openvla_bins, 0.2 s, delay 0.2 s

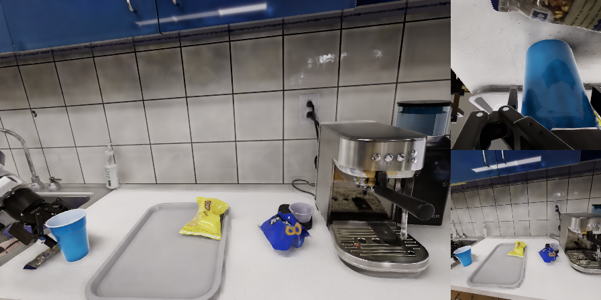R -435 235 605, 76 64 11, 8 -26 96, 80. Camera 414, -7 -96 -25

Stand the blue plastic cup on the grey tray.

128 128 128 128 128 128 232
